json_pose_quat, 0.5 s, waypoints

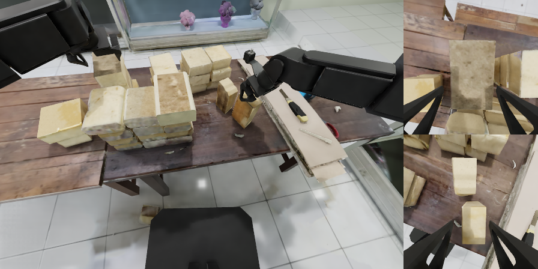R 610 -165 151, 31 20 -93, 54 -84 0, 70. L 696 338 223, 36 14 -92, 33 -94 -1, 99. Base. Camera 215 25 545, 51 -3 -86, -2 -100 2
{"right": {"position": [0.610, -0.165, 0.151], "rotation": [0.052, -0.943, -0.276, -0.177], "gripper": 0.070}, "left": {"position": [0.696, 0.338, 0.223], "rotation": [0.038, -0.967, -0.164, -0.191], "gripper": 0.099}, "base": [0.000, 0.000, 0.000]}

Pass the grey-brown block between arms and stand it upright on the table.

{"right": {"position": [0.610, -0.165, 0.168], "rotation": [0.052, -0.944, -0.276, -0.175]}, "left": {"position": [0.695, 0.336, 0.217], "rotation": [0.037, -0.968, -0.163, -0.188], "gripper": 0.100}}
